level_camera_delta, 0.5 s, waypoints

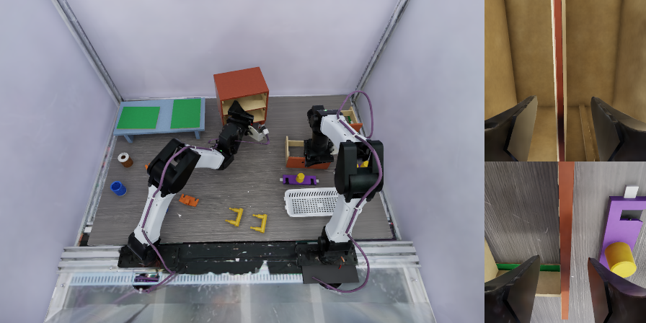R 251 865 517, 17 98 1, -4 1 -100, 45. L -29 771 698, 30 -1 95, -2 100 2, 55. Camera 929, -1 86 51, 100 1 0

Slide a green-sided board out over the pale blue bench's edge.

R502506497498500500501 L500497500501500500501
